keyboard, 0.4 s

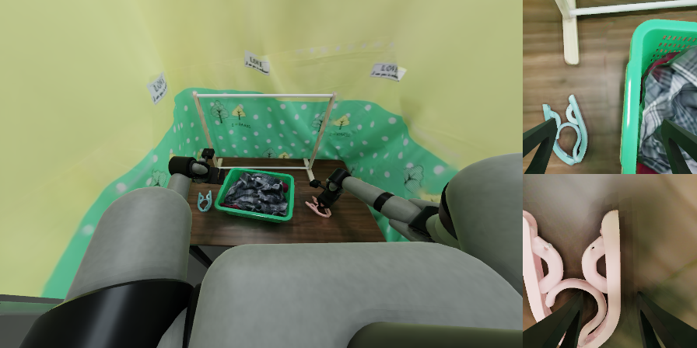R 324 664 416, -4 100 4, 77 0 64, 46. L -220 497 457, 7 82 57, 99 -1 -11, 89. Base. Camera 677, 0 72 69, 100 0 0

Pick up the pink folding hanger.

R> a2 r1 w1 x8 B 0 0 -0.1
